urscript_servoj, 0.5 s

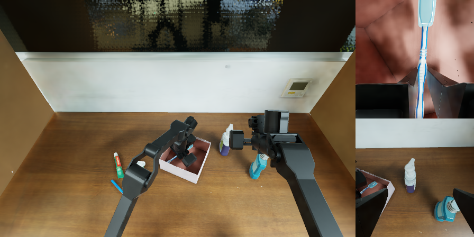R joints -1 71 73 -44 1 1, 353 -253 296, 74 -3 -67, -4 -100 1, 86. L joints -30 142 120 -62 -7 21, 442 8 32, 15 5 -99, -77 -62 -15, 9. Camera -48 12 826, 68 0 -73, 0 -100 0
servoj([-0.0129, 1.2331, 1.2684, -0.7721, 0.0231, 0.0089]) # right
rq_move(0) # right
servoj([-0.5288, 2.4782, 2.0949, -1.0862, -0.1173, 0.3731]) # left
rq_move(229) # left

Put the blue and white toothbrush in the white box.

servoj([-0.5288, 2.4771, 2.0975, -1.0919, -0.1162, 0.3731]) # left
rq_move(194) # left
